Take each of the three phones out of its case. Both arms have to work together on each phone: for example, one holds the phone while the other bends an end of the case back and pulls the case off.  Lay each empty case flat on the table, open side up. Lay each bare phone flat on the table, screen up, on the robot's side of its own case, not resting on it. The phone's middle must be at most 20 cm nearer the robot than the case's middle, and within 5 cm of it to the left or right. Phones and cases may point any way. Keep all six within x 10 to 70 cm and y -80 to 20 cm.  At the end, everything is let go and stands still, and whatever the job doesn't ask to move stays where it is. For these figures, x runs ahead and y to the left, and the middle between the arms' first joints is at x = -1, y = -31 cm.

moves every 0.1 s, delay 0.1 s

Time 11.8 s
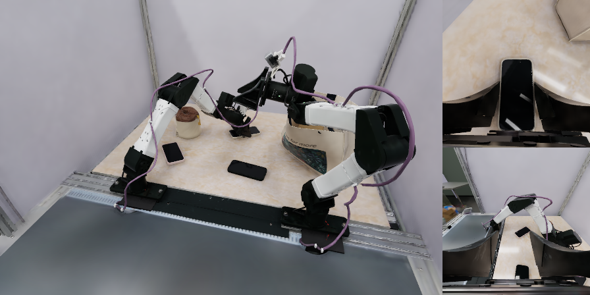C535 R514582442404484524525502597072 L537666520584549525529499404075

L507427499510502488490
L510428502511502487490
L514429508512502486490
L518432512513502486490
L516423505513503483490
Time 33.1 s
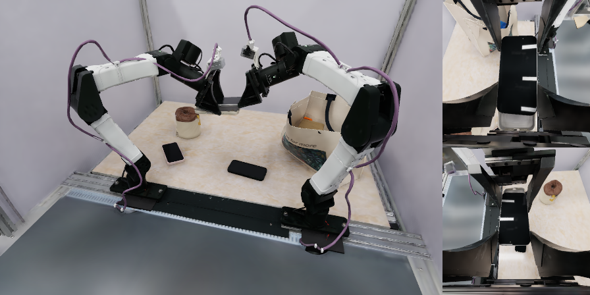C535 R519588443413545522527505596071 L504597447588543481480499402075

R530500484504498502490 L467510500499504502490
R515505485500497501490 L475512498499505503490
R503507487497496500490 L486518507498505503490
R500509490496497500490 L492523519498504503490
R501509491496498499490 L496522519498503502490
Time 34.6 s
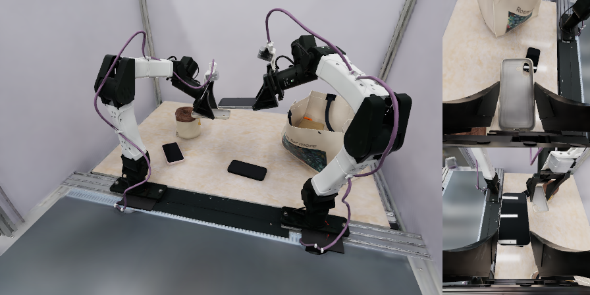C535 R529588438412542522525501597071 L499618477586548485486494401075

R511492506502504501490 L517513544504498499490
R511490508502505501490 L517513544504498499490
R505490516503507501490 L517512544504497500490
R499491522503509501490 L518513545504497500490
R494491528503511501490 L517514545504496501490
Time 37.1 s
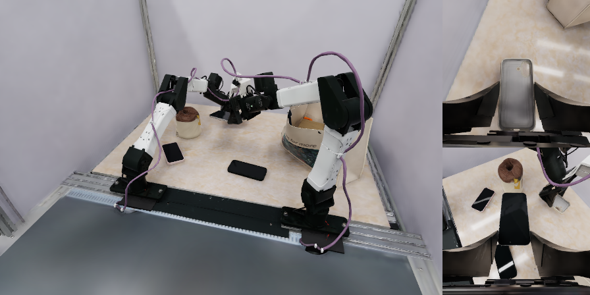C535 R515625477436546562570502571071 L524654539587549500500499400075

R496517535507516504490 L497518503498497504490
R494522539508517504490 L496518503499498503490
R496518532507515504490 L497517503499498503490
R497520530507515503490 L496519502499498503490
R497518530508515504490 L496521501498498504490
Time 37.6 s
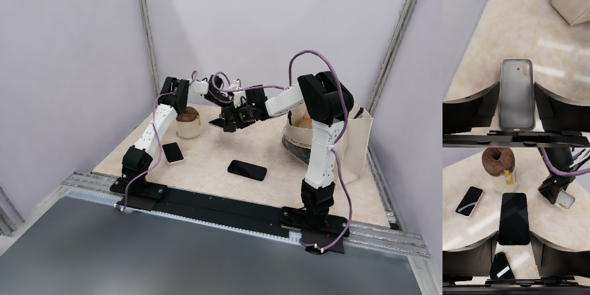C535 R512638483443548567576502564071 L525657540587549500501499400075

R495522534509516505490 L496520500499498503490
R496531532507515504490 L496518500499498503490
R498532529507515504490 L496516500499498503490
R500523525508513504490 L497511501499498503490
R501514522509512505490 L497508502499498503490
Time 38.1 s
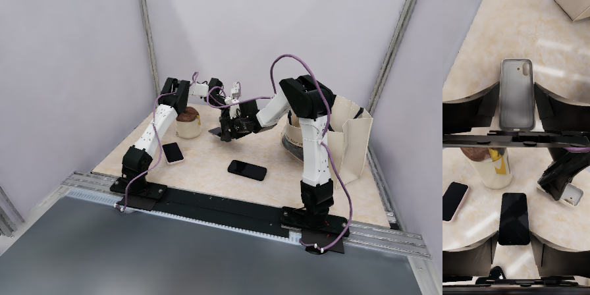C535 R510654489448548570581501559071 L525660539587549500501499400075

R501508519509510505490 L497509501499498503490
R501505518509509505490 L497509501499498503490
R502503516508509504490 L497508501499498503490
R503503514507508504490 L497508500498499503490
R503501513507508504490 L498509500
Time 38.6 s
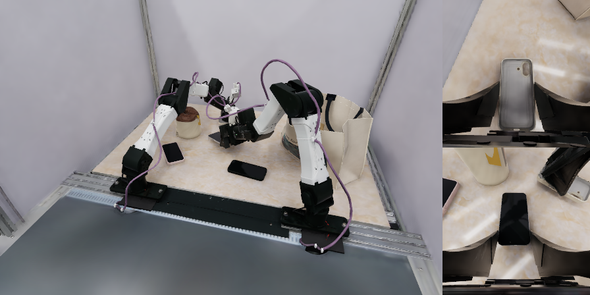C535 R509661491449546573582501557071 L524661540586550501502499400075

R503501512507508504490 L499508499
R503500512506508503490
R504500511506508503504 L501496502502500499504
R504501511505508503500 L501497503
R504502511505508503500 L501498502
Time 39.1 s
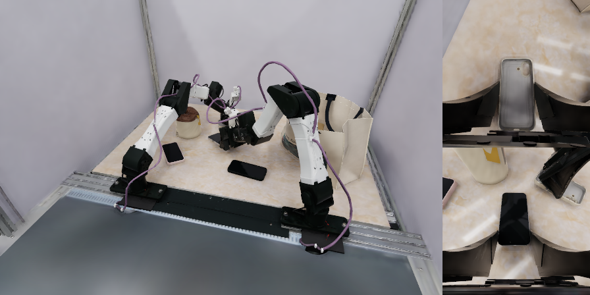C535 R509663491449544574582501557071 L523665539585553500502496400075

R505502510504508502500 L501499502
R505502509504508502500
R506502508503508502500
R506502508503508502516 L501500500501500499514
R506501508503508502516 L501500500501500499511
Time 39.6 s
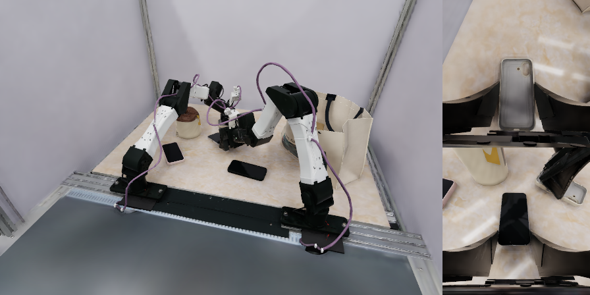C535 R508664492449543574582501557072 L524665540585552501503498400075

R506501507502508501514 L501500500500500499510
R507504506501508501500 L500498499
R508506505500508500500 L500498499
R507506504500507500500 L500498499
R506507503500506499500 L500498498
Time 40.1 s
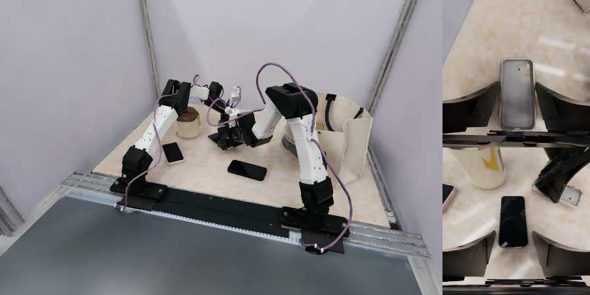C535 R509663494450540577584501554086 L524666540586552502503498400085

R504504501500504499500 L500499499
R503502500 L500499499
L500499498
L499499499
L499499499
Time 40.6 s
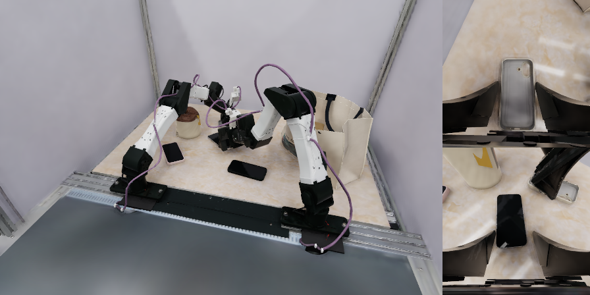C535 R510664494454540579586500550086 L524666540586552502503498400085

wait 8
R499498500 L500497499
R499496500500499501500 L500495499501500500500
R499490501502499501500 L501486500502500499500
R499484501503499502500 L501479501504501498500
R498475502505499503500 L502462504507501497500
R497465504507499504500 L504445506510501495500
R496450506509499506500 L505424506514501493500
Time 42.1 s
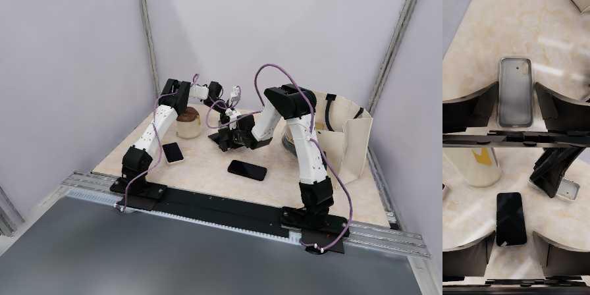C535 R510664493454540579586500550086 L523665539585552501503497400085

R495441507511500507500 L506408505517501490500
R497452506509500505500 L506424504515501492493
R498451502508499505500 L505426495513502491493
R500450498508497504500 L504430487511503490494
R501445491506494503500 L502431472507504489500
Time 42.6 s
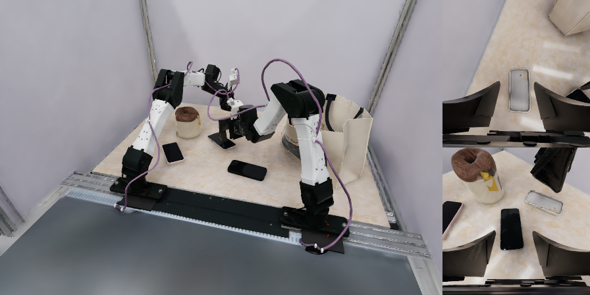C535 R509650495452530582587500550086 L523641539588546507504508400079

R503440486506492503500 L503421465507505487500
R503455488504493501500 L506432475508504488500
R505471485501493499500 L508438475508505488500
R507485482498492497500 L508450474506505490500
R509490478496491495500 L506460467502506491500
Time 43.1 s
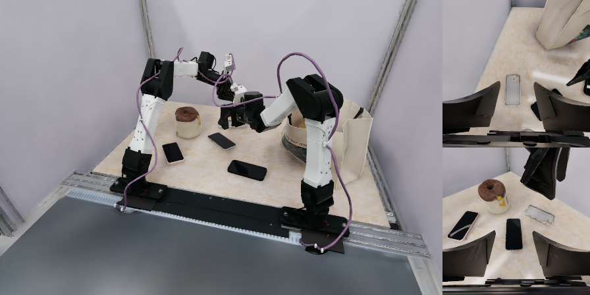C535 R509633492446523581583500555086 L520622529592538506503509400079

R508487483498492496500 L507465475503505492500
R507484481499491497500 L508459472505506490500
R507489477498490497500 L509456468505506489500
R509493472496488496500 L507456461504506489500
R508493478497490496500 L509459470505506490500
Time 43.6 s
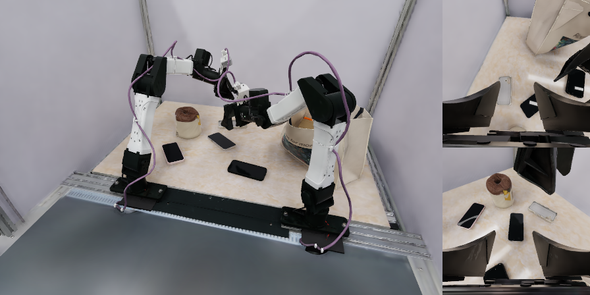C535 R512630485440528575578500562086 L518615519594533502501504400079

R508494477498490496500 L508457469506506490500
R508499473498488496500 L507460467506506489500
R510503468496487495500 L504464460503506490500
R508500475497489497500 L506467468504505491500
R507500475498489497500 L507463468505506490500
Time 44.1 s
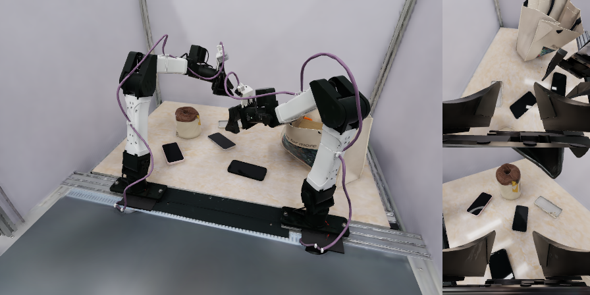C535 R515630477434533568572500570086 L517607507596527499498502400079

R507504473498487497500 L506464466505506489500
R510509467497486495500 L504467459503506489500
R508505474498488496500 L505470467504505490500
R507506474498488497500 L505466467505505489500
R507510472498487497500 L504467466504505489500
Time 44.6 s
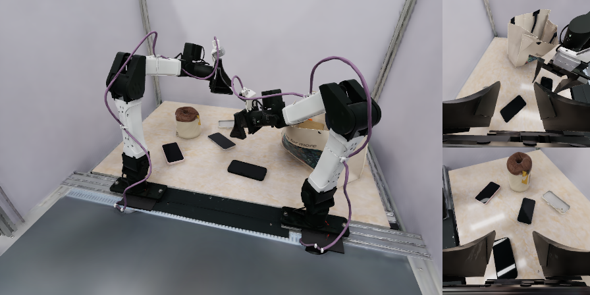C535 R518631467428539558562500578086 L515597493598518494494500400079

R509517468496486496500 L502471459502506489500
R507512474497489497500 L504473467503505491500
R505513476498489497500 L503471466504505490500
R505516476499489498500 L503473465504505489500
R507522474498488498500 L501477458502505489500
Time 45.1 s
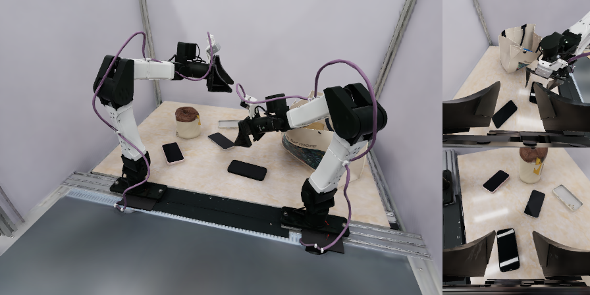C535 R521637459424544548553500585086 L514591481599509490490498401079

R505517479499490498500 L502478467503504490500
R504514483500491499500 L502476466504504489500
R502514485500491500500 L501477465503504489500
R503519483500491500500 L500482458501504489500
R502514488500493500500 L502481468502503490500
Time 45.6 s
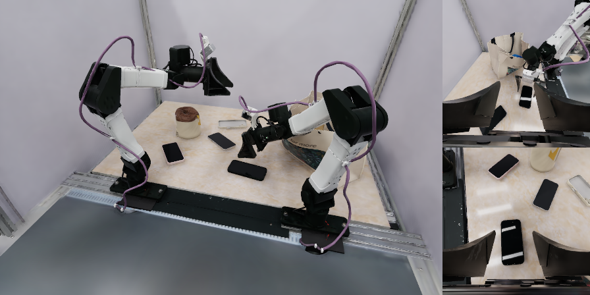C535 R523646452422548540546502589086 L512587466599501484484496401079

R500514492501494501500 L501481471503501490500
R499513495501494501500 L502483475502500490500
R500515495501495501500 L502488474501500491500
R500512495501495501500 L503487479501499491500
R499508497502496502500 L503486486502498491500
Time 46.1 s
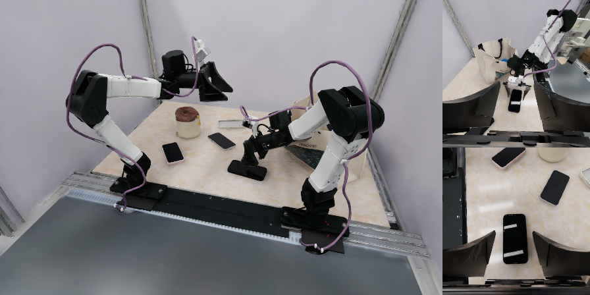C535 R524652448421550536543502590086 L510585451597494476476495403079

R498506499502496502500 L504488490502497492500
R498505500501497502500 L504490492502497492500
R498505500501497502500 L505489494502497493500
R499504500501497502500 L504489495502496493500
R499503499501497502500 L505488498502496493500
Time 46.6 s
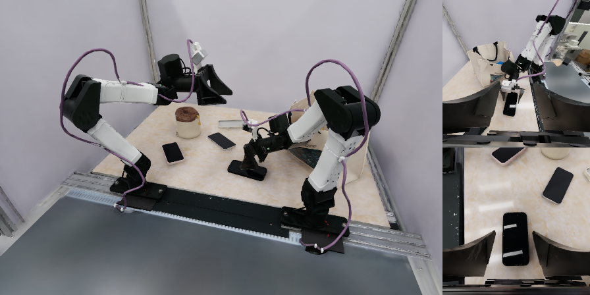C535 R524655448421550535542502591086 L509585445596490474474495404079

R499503499501497502500 L505490498502496493500
R499503499501497502500 L505490498502496493500
R499503498500497502500 L505491498502496494500
R499502498 L505489500502496494500
R499501498 L505488502503496494500
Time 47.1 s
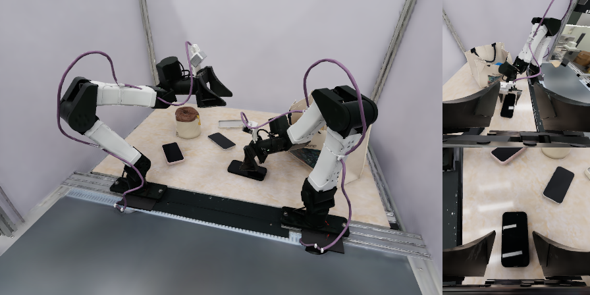C535 R524656448421549535541501591086 L509585442596488474473495404079

R498500498 L505490505502496495500
R499500498 L506491505502496495500
R499500498 L506491505502496495500
L506491505502496495500
L505493505502496496500
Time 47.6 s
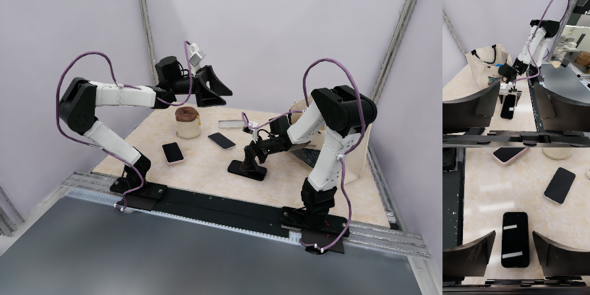C535 R524656448419548534540502592086 L509584442596486474473496404079

L504495505501497498500
L503498504
L502499502
hold
L500498500
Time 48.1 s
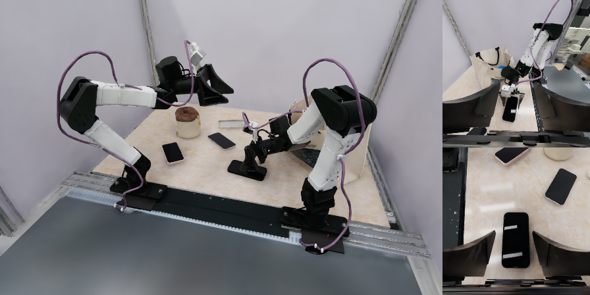C535 R524656448419548533539502592086 L510583443596484477477497403079

L499498499
L499498499
L499498499
L499498499
L499498499
L499498499
L499498499
L500498499
L500497499
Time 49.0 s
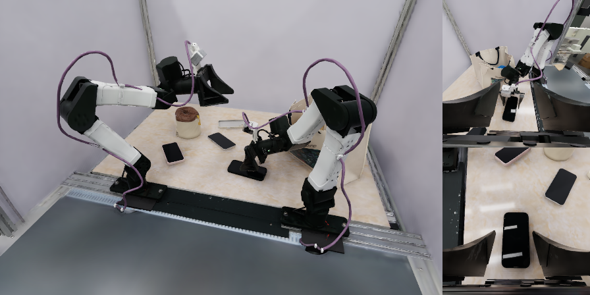C535 R524656448419548533539502592086 L510583443596485478477497403079

L499497499
L499498499
hold
hold
hold
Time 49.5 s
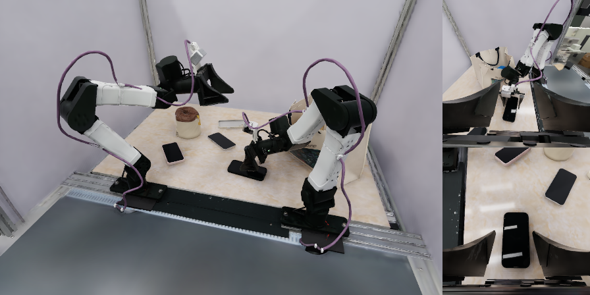C535 R524656448419548533539502592086 L510582443596484477476497403079

R501504501 L500500500500500499493
R501507501 L500500500500500500493
R501510501 L500500500500500500495
R501510502
R501507502
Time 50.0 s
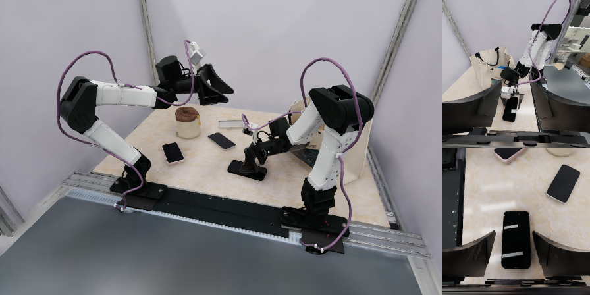C535 R524659447419549532539503592086 L510582443596484477476497403072

R501504503
R500504503
R500505503
R500508502
R500508501
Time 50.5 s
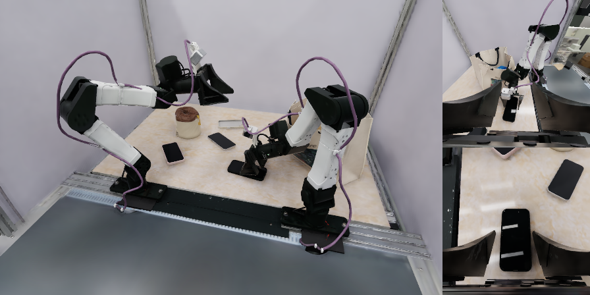C535 R524661448419549533539504592086 L510582443596484477476497403072

R499507502
R499506502503500501500
R499503503503500501500
R499503502503500501500
R499504502
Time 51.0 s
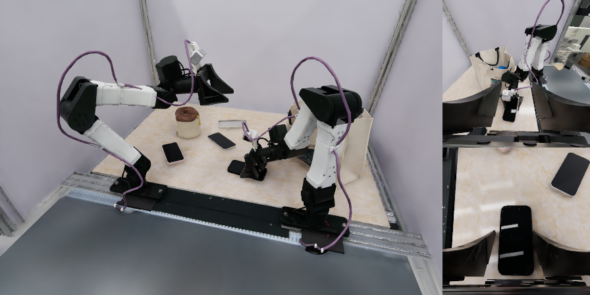C535 R525666447419549533540504592086 L510582443596484477476497403072

R499505502
R500506500
R500505498
R501505497
R501505497
